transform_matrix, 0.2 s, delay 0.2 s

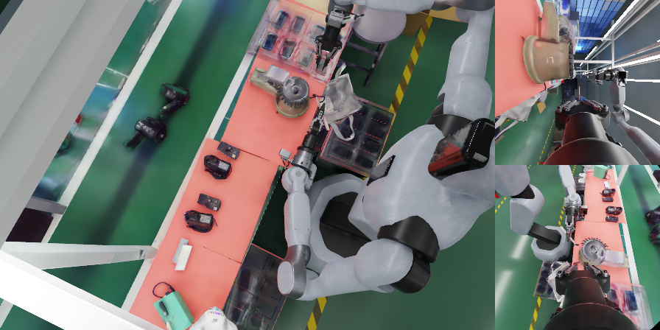R 390 -345 183, -9 46 -88, 98 17 0, 17. L 319 -244 135, 10 -99 12, -1 12 99, 5. Camera 325 340 1365, 11 -20 -97, -89 -46 0
right matrix: -0.152 0.985 -0.085 0.390 0.870 0.174 0.461 -0.345 0.469 -0.004 -0.883 0.183; gripper: 0.017
left matrix: 0.995 -0.011 0.100 0.319 0.100 0.118 -0.988 -0.244 -0.001 0.993 0.118 0.135; gripper: 0.005

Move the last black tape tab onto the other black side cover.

right gripper: 0.018
left matrix: 0.987 0.018 0.161 0.321 0.159 0.089 -0.983 -0.202 -0.032 0.996 0.085 0.140; gripper: 0.000
